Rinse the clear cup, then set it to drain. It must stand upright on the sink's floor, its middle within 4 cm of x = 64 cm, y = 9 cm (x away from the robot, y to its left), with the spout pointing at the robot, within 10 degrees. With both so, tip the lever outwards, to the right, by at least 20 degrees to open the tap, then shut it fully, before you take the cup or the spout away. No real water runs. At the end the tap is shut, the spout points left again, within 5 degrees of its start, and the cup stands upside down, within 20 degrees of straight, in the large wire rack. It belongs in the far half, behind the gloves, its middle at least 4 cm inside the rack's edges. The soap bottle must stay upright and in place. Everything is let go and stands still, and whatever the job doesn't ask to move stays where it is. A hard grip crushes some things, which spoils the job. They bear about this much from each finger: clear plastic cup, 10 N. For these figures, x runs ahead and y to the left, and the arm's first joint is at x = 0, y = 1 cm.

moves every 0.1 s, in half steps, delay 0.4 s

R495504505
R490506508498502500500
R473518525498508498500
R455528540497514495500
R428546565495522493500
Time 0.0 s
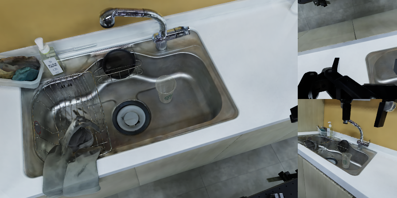C562 R608637307500599511400501495088e612571180

R405560585492526490500
R387572604490532490500
R374578619488536489500
R368584628486538489500
R365586632484540491500
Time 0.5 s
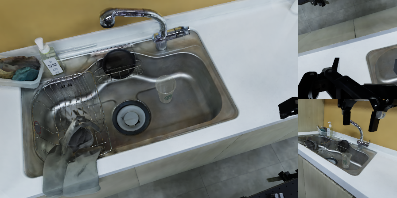C562 R603641312504599510400504503088e609567186

R366588636484540491500
R372588639486542489500
R375588642486542487500
R376588638487540485500
R380590631485538485460
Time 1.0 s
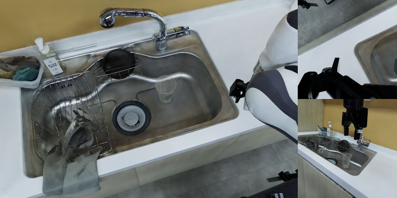C562 R580655329513599502404513524088e601558216

R381590625485538485460
R388592618487536485460
R394594613487534485468
R401596607488530487477
R408598602490528488486
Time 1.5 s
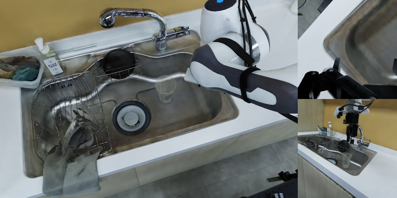C562 R557672351519598491413521545081e593563255

R417594596492526488495
R423590590493524486500
R436574577494520489500
R443564568496516489500
R461544551498512491500
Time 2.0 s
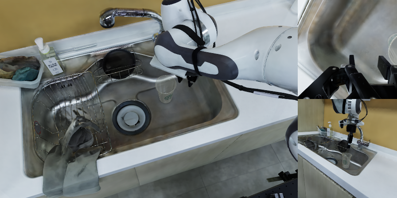C562 R538689368522596481425529559044e582585283

R474528540499508494500
R487514526499506494500
R496504518501504496500
R500500510
R503498505
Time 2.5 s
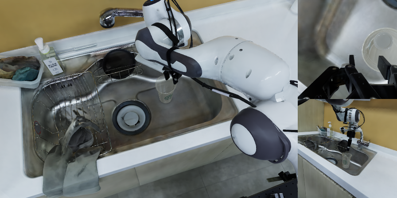C562 R527702378524594475432535565044e571611295

R506498501e490520500
R507498497499500494500e492520500
hold
hold
hold
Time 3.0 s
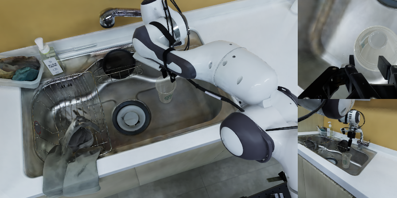C562 R525703381523594475433534566044e569619297

hold
hold
hold
hold
hold
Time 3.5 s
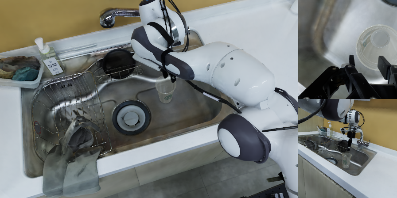C562 R526703381526593475434536566044e568621297

hold
hold
hold
hold
hold
